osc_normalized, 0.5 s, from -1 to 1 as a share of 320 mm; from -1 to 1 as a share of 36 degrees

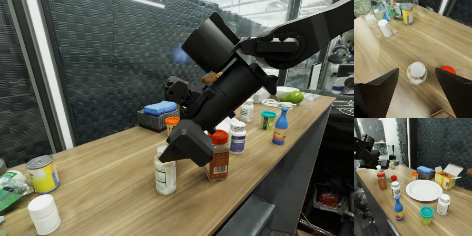R 449 357 99, 54 43 -72, 62 -79 0, 63. Camera 214 554 277, 68 -64 -36, -69 -72 -2

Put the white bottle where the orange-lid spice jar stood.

[0.007, 0.007, -0.014, 0.000, 0.000, 0.000, -0.46]
